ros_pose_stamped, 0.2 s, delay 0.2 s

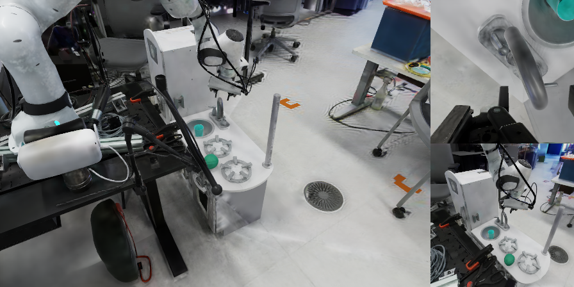R 660 112 200, 3 34 -94, -79 58 18, 53. Camera 140 -883 886, 33 68 -66, 90 -44 0
pose: {position: {x: 0.6601, y: 0.1123, z: 0.1996}, orientation: {x: -0.434, y: 0.884, z: 0.147, w: 0.090}}
gripper: {position: 0.0532}

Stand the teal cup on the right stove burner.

pose: {position: {x: 0.6259, y: 0.1204, z: 0.1956}, orientation: {x: -0.433, y: 0.885, z: 0.146, w: 0.091}}
gripper: {position: 0.0538}
